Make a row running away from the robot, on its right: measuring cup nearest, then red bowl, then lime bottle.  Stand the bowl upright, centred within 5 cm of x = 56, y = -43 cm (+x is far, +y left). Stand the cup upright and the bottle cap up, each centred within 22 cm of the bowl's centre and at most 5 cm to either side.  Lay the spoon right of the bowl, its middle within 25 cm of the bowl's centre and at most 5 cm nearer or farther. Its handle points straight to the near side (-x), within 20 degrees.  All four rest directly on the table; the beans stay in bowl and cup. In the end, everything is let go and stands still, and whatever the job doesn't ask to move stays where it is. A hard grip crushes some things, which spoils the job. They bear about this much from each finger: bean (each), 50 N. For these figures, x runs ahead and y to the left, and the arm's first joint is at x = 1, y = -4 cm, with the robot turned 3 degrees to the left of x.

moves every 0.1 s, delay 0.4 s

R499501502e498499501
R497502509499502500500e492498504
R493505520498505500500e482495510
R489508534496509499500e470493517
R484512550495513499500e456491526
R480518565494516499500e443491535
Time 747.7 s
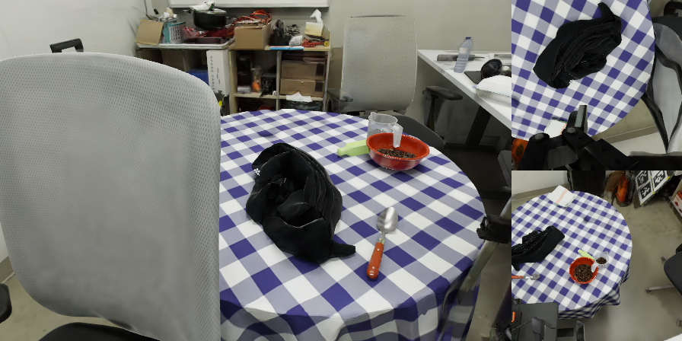C532 R539485354480598509448497414087e652404285

R478526579493519499500e433494545
R480535590493521498500e426499554
R484545601493523497500e422506563
R490554609493525497500e420515570
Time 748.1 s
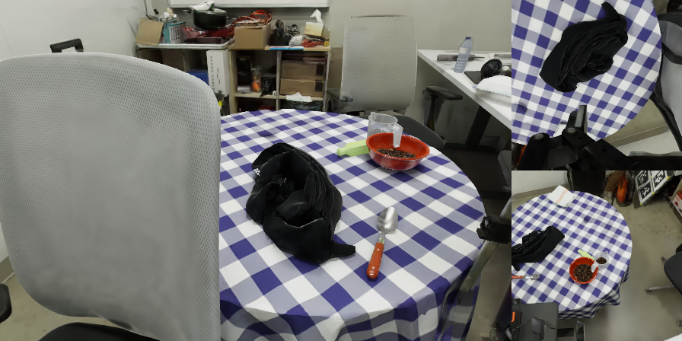C532 R539489364482598507440495420087e645403290

R498564615494526496500e422525576
R508573618495527495500e426536580
R504554586497519496500e446530560
R512559585497519496500e452538561
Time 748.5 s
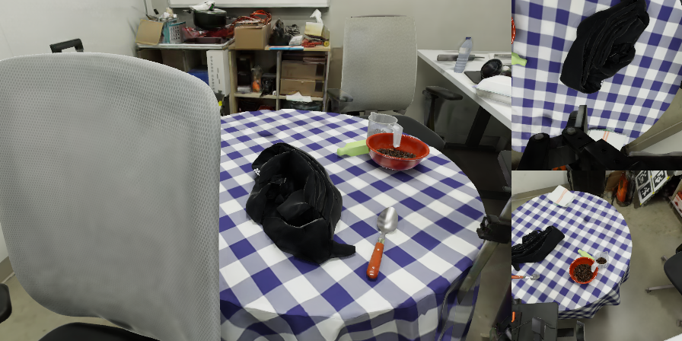C532 R539503393486599504422491438087e625404307

R520564586498520496500e457546562
R535576594499523495500e460556568
R548588597500523493500e463566572
R534567572500516495500e473553554
